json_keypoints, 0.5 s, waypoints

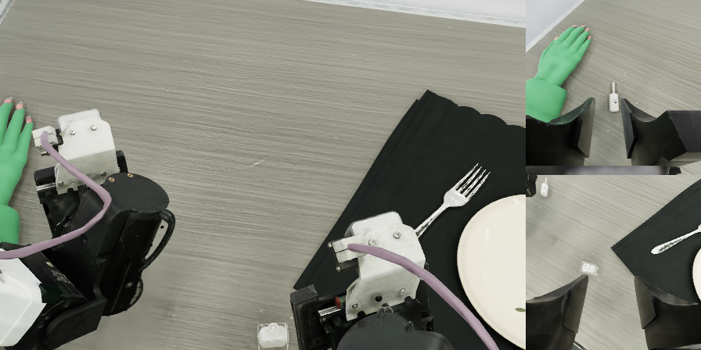R 175 -10 118, 78 46 -42, 50 -86 0, 59. L 287 281 79, 83 50 -26, 51 -86 -3, 31. Camera -115 8 717, 58 11 -81, 19 -98 0
{"right": {"points": [81.2, -64.9, 168.7, 155.6, 23.8, 118.3, 195.1, -44.1, 118.3]}, "left": {"points": [187.8, 221.6, 109.7, 300.2, 259.0, 77.8, 274.1, 303.4, 79.5]}}

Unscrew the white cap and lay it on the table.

{"right": {"points": [81.9, -63.6, 169.3, 157.2, 24.7, 119.8, 195.9, -43.0, 119.4]}, "left": {"points": [194.5, 217.7, 116.0, 307.1, 257.6, 87.6, 279.3, 302.3, 88.5]}}
